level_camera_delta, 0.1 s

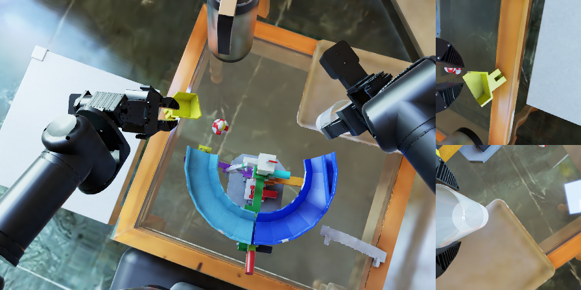R 248 930 232, -9 99 12, 80 -1 60, 63. L -99 992 257, 42 89 19, 10 -25 96, 20. Camera 1086, 0 98 19, 100 0 0

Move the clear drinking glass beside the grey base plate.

R497500501500500500459 L500500500500500500499
